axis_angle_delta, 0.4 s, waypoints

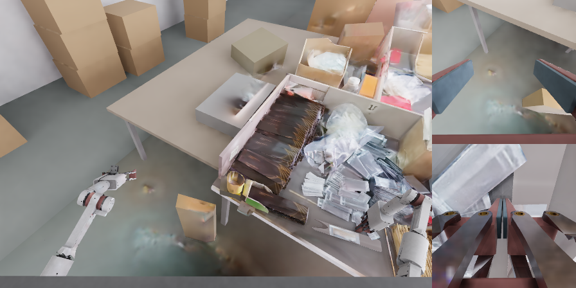R 439 -646 16, 0 0 -100, -94 34 0, 1. L 648 411 159, 75 3 -66, 3 -100 0, 78. Base. Camera 115 -2 955, 66 0 -75, 0 -100 0

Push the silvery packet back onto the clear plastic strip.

right position: -1.0 0.1 0.1; rotation: -0.11 -0.10 -0.99 3.2; gripper: 0.3
left position: 0.0 0.0 0.0
base: 0.0 0.0 0.0
